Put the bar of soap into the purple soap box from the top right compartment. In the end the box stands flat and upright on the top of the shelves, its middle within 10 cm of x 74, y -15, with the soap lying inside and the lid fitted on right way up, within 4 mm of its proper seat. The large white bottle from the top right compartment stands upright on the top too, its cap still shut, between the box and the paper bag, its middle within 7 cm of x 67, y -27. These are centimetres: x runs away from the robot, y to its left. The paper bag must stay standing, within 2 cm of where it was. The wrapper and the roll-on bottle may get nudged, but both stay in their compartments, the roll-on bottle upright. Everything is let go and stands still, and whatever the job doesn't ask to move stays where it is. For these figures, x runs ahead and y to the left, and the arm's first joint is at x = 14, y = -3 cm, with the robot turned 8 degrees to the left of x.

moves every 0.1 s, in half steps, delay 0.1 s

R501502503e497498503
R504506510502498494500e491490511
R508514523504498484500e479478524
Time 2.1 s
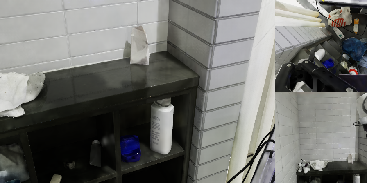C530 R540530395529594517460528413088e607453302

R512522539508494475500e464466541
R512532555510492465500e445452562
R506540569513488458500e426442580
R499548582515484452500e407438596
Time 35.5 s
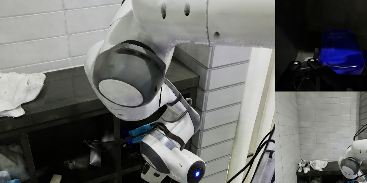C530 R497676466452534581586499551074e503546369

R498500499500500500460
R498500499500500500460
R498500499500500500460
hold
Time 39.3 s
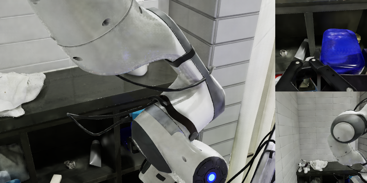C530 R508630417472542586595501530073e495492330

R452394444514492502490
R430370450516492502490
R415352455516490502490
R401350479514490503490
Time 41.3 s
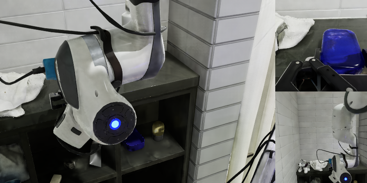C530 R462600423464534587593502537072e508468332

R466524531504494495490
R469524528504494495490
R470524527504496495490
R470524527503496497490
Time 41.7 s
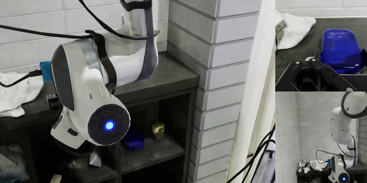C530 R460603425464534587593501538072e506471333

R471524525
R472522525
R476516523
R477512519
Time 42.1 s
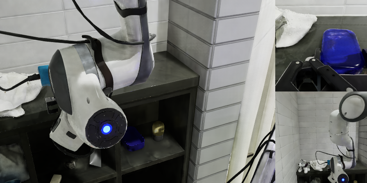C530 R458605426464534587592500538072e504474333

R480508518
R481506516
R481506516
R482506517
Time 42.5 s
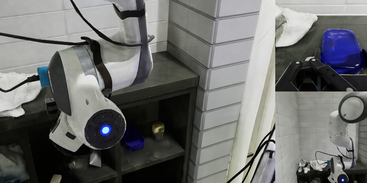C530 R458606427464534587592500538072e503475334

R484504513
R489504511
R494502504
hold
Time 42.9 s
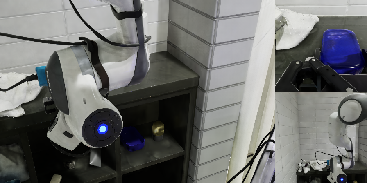C530 R456606429463534587592500539072e502476335

hold
hold
hold
hold
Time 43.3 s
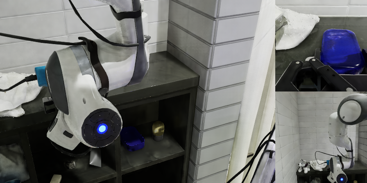C530 R455606429463534587592500539072e502476335

R501500498500500500517
R501500498500500500517
R501500498500500500517
R501500498500500500510
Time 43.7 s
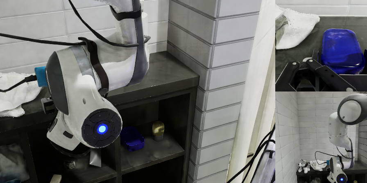C530 R455607428463534587592500539083e502476335

R503496503
R502494505
R502494505
R502494505
R500494504
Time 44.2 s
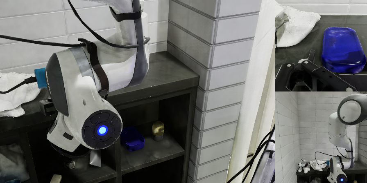C530 R455607428463534586592499539089e502477335

R501494503
R499494502
R509488473
R519482443
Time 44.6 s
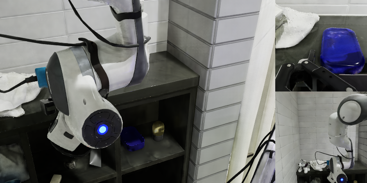C530 R456607428463534587592499539089e502476335

R521482442
R538482429
R552482424500502500500
R551484439
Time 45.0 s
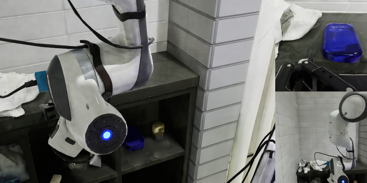C530 R458607422462535586591499540089e504474332

R564498464499502502500
R575512492497502501500
R585526509
R569524511
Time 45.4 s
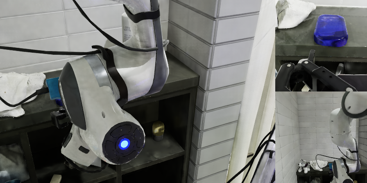C530 R466608417463537585591497540089e505472330

R569532517497500503500
R567540521495500502500
R574548526495500502500
R560538522
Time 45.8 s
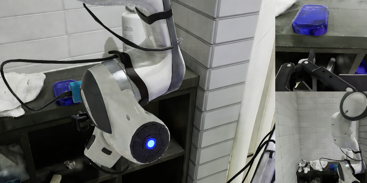C530 R477613419464539585591497540089e504474332

R560540527497500503500
R561544529495498502500
R570550535494498504500
R559540530
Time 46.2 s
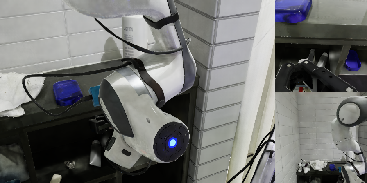C530 R486619423464542583591496541089e501479336

R558542537495500502500
R557544540495500502500
R558548549493500501500
R547540545
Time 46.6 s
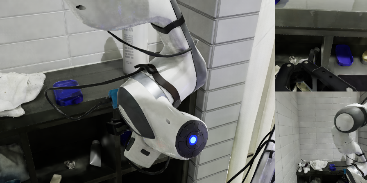C530 R496625428465545582591496541089e498484341

R540548551495500502500
R535554557494498504500
R536562564494498504500
R529552555
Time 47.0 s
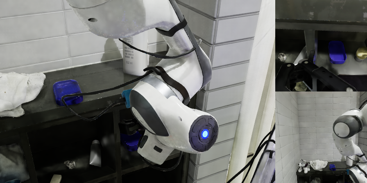C530 R502631435465548580591497541089e496491347

R520562556e478588521
R508572555500496504500e478602517
R500582558500494504500
R498574547500494504500
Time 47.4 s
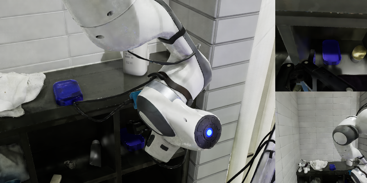C530 R506638443465549580591497542089e495500352

R501582546500494506500
R500588543501492507500e491622507
R499594540501490507500e494630504
R498586532501490507500
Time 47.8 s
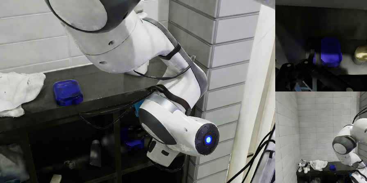C530 R506648449462548579590497544089e493513355

R494580526501490507500
R493570523501492507500
R491560522501494507500e507582499
R492550520501496507500e507572499
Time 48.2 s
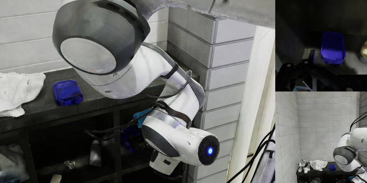C530 R505658452458547578587497549089e493526356

R493542517501496507500
R496534516501498507500
R498530514503500508500
R500526515503500508500
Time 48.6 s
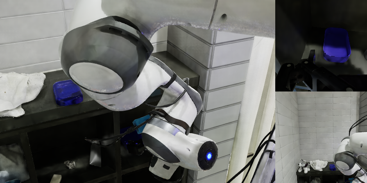C530 R503664454455547576586497552089e494532356

R502524516503500508500
R503524514501500507500
R504520512501502507500
R504514510501502507500
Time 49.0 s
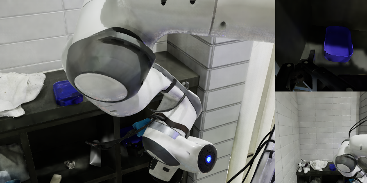C530 R503667455454546576585497553089e495535356

R504510506501502507500
R504506506501502507500
R505504504501502507500
R507504505501504507500
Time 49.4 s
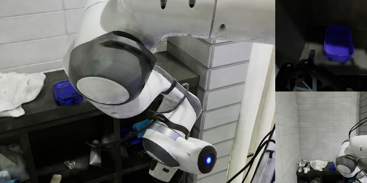C530 R502668455453545576585498553089e495537357

R507504503
R506504502
hold
hold
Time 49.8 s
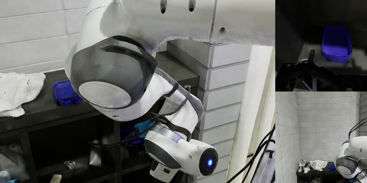C530 R503668456453544577585499552089e496538357

hold
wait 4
R494506515509498504500
R490514530518496509500
R483526541520496510500
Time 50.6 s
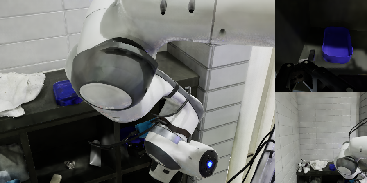C530 R502668457453541578586501552089e496540357

R483538543517496507500
R482540538514496503500e533546546
R480536533511496500500e531532547
R483528530507496499500
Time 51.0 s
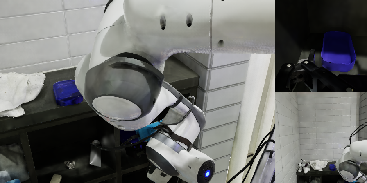C530 R500671462450533580585502553089e499546361

R485524526505498498500
R484522519504496495500
R483522510502494494500
R484524507500494494500e514508523
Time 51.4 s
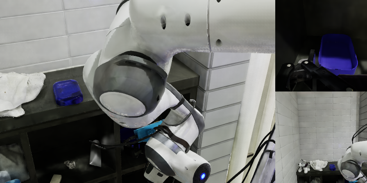C530 R499673466450530581585502552089e502548366

R488526508499496493500e515506526
R490524509499496493500
R493520506499496493500
R493518501499496493500
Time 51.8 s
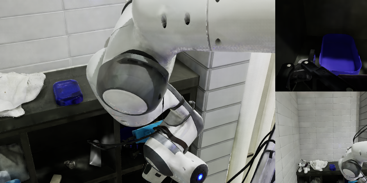C530 R498674468450529582585502552089e504549368

R493518495499496493500
R494518493497494492500
R494516493497494492460
R496516494497494492460
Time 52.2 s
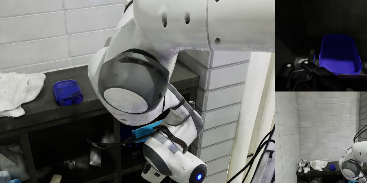C530 R497675469450529582585502552087e504549369

R497514497499496493460
R501510498498498495460
R501508498500500496460
R501508498497500497460
